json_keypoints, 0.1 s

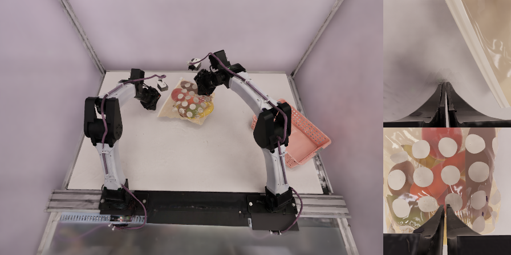R 472 -3 148, 33 64 -69, 88 -47 -1, 0. L 470 226 30, 33 -46 -83, -80 -59 1, 0. Camera -121 16 838, 50 2 -87, 2 -100 -1
{"right": {"points": [432.1, -79.6, 231.8, 463.1, 1.7, 148.5, 480.8, -7.7, 148.4]}, "left": {"points": [430.1, 280.3, 129.3, 461.6, 219.6, 30.2, 477.7, 231.5, 30.0]}}

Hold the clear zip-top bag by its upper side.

{"right": {"points": [422.5, -80.2, 220.7, 453.4, 1.0, 137.3, 471.0, -8.3, 137.1]}, "left": {"points": [430.1, 280.4, 129.3, 461.7, 219.8, 30.1, 477.7, 231.7, 30.0]}}
